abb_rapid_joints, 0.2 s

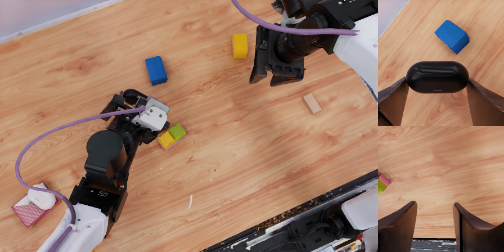R joints 0 100 86 -61 -10 26, 348 -262 142, 26 16 -95, -38 -89 -26, 46. L joints -38 104 51 38 -1 28, 411 14 116, 77 -58 -28, -63 -63 -45, 68. Camera 157 -6 755, 24 -10 -96, -39 -92 0
T_ROB_R: MoveAbsJ [0.4,99.5,86.4,-61.2,-9.6,26.1], vmax, fine, tool0;
T_ROB_R: g_MoveTo 45.6;
T_ROB_L: MoveAbsJ [-37.7,103.9,50.6,37.8,-0.7,28.0], vmax, fine, tool0;
T_ROB_L: g_MoveTo 68.1;

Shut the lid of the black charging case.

T_ROB_R: MoveAbsJ [-3.4,94.5,78.8,-53.9,-11.7,15.5], vmax, fine, tool0;
T_ROB_R: g_MoveTo 46.3;
T_ROB_L: MoveAbsJ [-34.4,101.6,53.4,25.6,0.7,32.6], vmax, fine, tool0;
T_ROB_L: g_MoveTo 54.7;
